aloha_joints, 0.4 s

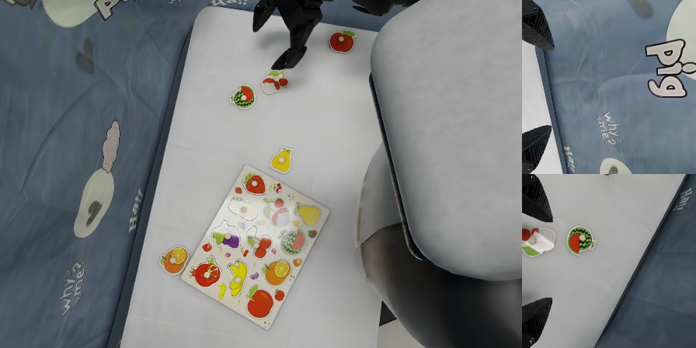R joints 35 -24 -22 -139 13 56 58, 292 -335 101, 46 30 -84, 55 -83 0, 92. L joints 19 9 30 -154 -12 74 -54, 381 339 251, 80 -21 -56, -25 -97 0, 92. Camera 220 79 887, 3 -18 -98, -98 -17 0
[0.327, 0.161, 0.516, -2.696, -0.217, 1.293, -0.941, 1.00, 0.603, -0.418, -0.379, -2.425, 0.222, 0.974, 1.019, 1.00]

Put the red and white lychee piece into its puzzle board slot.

[0.327, 0.161, 0.516, -2.696, -0.217, 1.293, -0.941, 1.00, 0.631, -0.467, -0.318, -2.375, 0.253, 0.927, 1.007, 1.00]
